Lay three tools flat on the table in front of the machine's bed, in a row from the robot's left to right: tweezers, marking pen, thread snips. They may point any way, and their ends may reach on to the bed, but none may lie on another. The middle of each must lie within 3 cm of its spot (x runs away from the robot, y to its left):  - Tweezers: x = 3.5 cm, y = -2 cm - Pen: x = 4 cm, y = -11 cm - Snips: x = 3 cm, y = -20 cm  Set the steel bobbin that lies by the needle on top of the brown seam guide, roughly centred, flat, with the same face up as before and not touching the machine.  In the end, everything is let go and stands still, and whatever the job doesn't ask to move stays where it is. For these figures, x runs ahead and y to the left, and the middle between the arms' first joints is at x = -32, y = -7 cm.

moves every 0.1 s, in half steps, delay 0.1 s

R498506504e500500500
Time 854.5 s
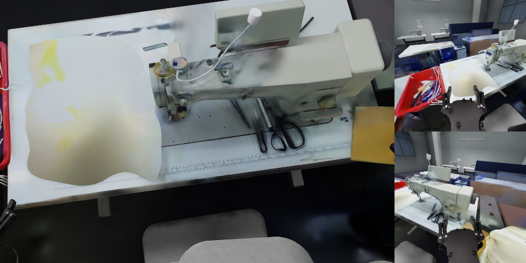C574 R612702309451528583586497551070e601707190 L397704278524527593597500475070e442704163

R489526511496500500500e498500498
R474554520490502499500e496498496
R456576525488502499500e494498494
R438592527486500497500e492498493
R422604524486498497500e492498493
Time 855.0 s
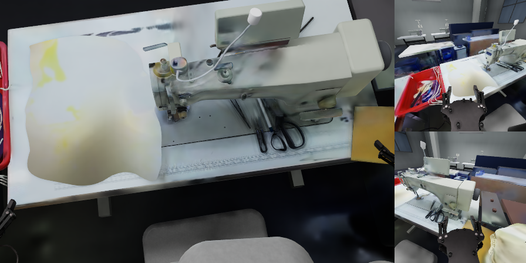C574 R607714314454534582587499549070e600707189 L397704278524527593597500475070e442704163

R404604518486496497500e491498491
R391602511488496499500e491496491
R379588504492494499500e489496491
R374576496492494499500e489496489
R374560490496494500500e489496489
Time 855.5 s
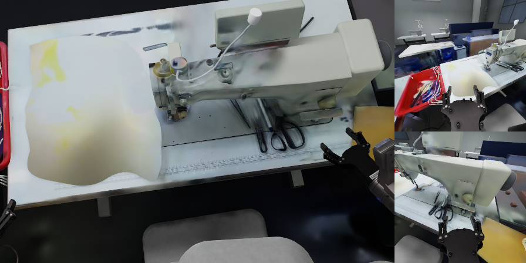C574 R583739318454543578586500551070e598706187 L397704278524527593597500475070e442704163

R381542487500494500500e489496489
R391528483e491496491
R407514483502496504500e493496491
R429506484e494496494
R459504491e496498498
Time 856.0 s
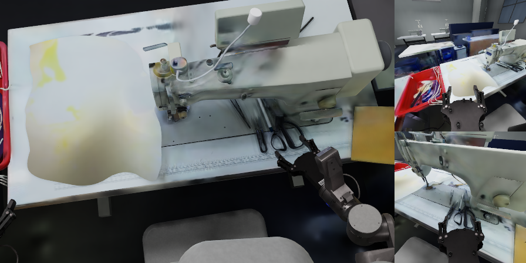C574 R558747315452543577585500553070e596705185 L397704278524527593597500475070e442704163

R482500497e498500500
R496500498
hold
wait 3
R498500504e502502502
R493498511502504502500e503506508
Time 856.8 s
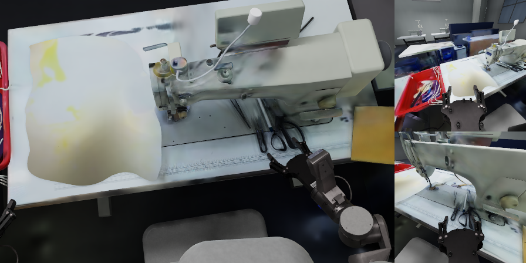C574 R554747315452543576585500553070e596706185 L397704278524527593597500475070e442704163

R488494523502508506500e509512517
R481492533501512508500e512518525
R477492540499514508500e515524533
R473496540497514510500e517526539
R471500540497516510500e519528544
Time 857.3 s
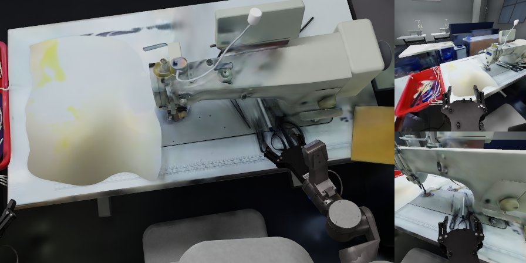C574 R551746322458540581590505544070e598709190 L397704278524527593597500475070e442704163

R469506534496516506500e520526548
R468510528492514503500e522526552
R468516520490514501500e522524554
R473520514490514497500e520522554
R475524506489510493500e520518552
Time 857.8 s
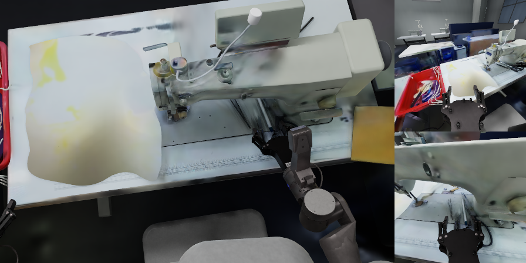C574 R546749329471545585596510528070e603715201 L397704278524527593597500475070e442704163

R480524500489508489500e518514552
R486522497491506487500e516512547
R490522495493504487500e515508541
R496518494493504489500e513506533
R496514494495504492500e510504527
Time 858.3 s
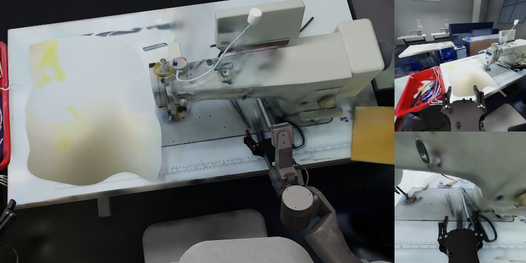C574 R543755329482554582598503519070e606718212 L397704278524527593597500475070e442704163

R498508498498502494500e505502516
R498506500e503500508
R500502500
hold
hold
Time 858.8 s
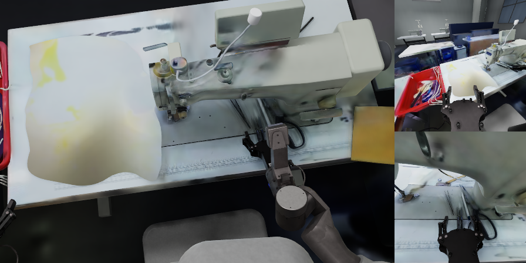C574 R543756328486556582598500517070e607719215 L397704278524527593597500475070e442704163

hold
R500502500498498500460
R500502500498500500460
R502502502500500500470
R502506500500500500489
R502510500
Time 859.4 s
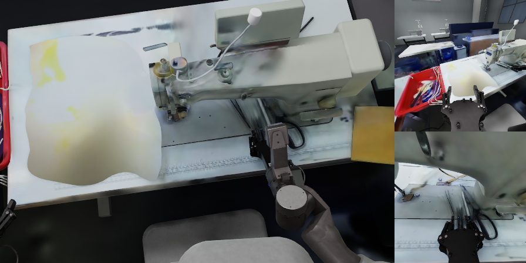C574 R543756328485557581598500518030e608719215 L397704278524527593597500475070e442704163

R502512500
R502512500
R500512500
R500512500
R500510498
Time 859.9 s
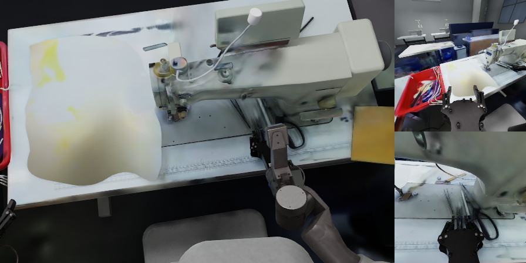C574 R543759328485557581598500518029e608719215 L397704278524527593597500475070e442704163

R500510498
R500512500
R502512498
R502508500
R500506500
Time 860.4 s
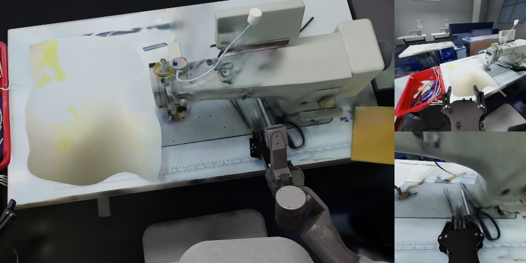C574 R544760329485557581598500518029e608719216 L397704278524527593597500475070e442704163

R500504498
hold
hold
R500502498500500500478
R500502500500500500478
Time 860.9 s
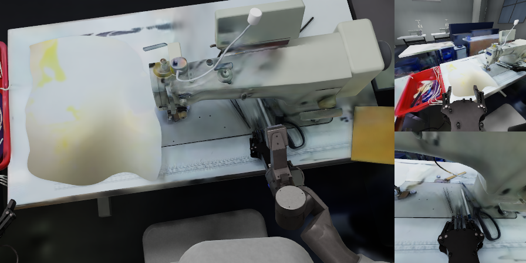C574 R544761329485557581598500518025e608719216 L397704278524527593597500475070e442704163

R500502500500500500486
R500502500500500500492
R500502500500500500492
R500502500500500500492
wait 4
R500490498
R500480498
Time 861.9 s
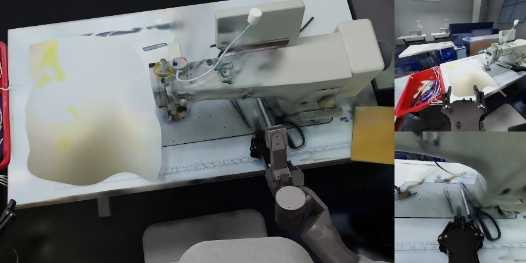C574 R544761328485557581598500518015e609718216 L397704278524527593597500475070e442704163

R492474495500492500490
R489472493502484500490
R487480489502478500490
R485490487502478500490
R493492491502488500490
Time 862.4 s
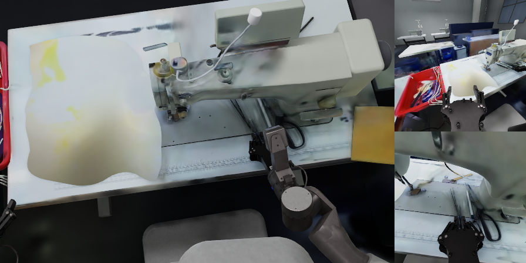C574 R540758325474557578595500532015e614715217 L397704278524527593597500475070e442704163

R493494491502488500490
R487492491502484502490
R491492491502486500490
R491494493502486500490
R489496493500486500490
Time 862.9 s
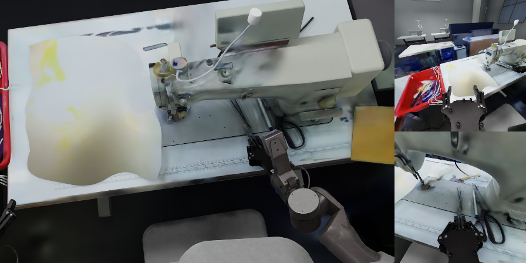C574 R537758323465557575591500542015e619711219 L397704278524527593597500475070e442704163

R492496493500488500490
R492496495502490500490
R494498498502492500490
R494500498502494500490
R494500498502494500490
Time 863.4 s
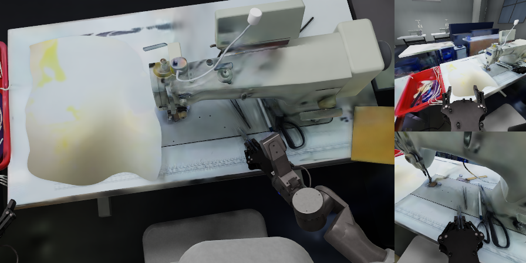C574 R535758321459557571586500550015e622708221 L397704278524527593597500475070e442704163

R494500498
R494500498502496500490
R492498497
R494500498
R494500498
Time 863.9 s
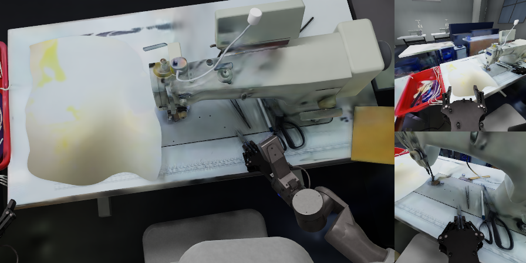C574 R534760319456557570585500553015e623708221 L397704278524527593597500475070e442704163

R494500498
R494500500
R494500500
R492500499
R494500498
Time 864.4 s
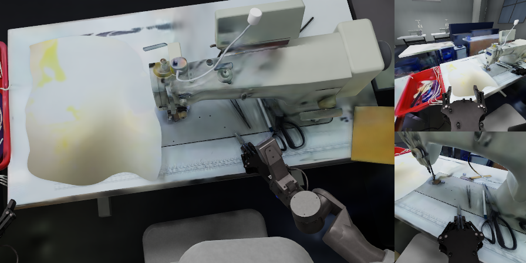C574 R533761319456557570585500553015e623708221 L397704278524527593597500475070e442704163

hold
hold
hold
hold
R500500500500498500531
R500498500500498500531
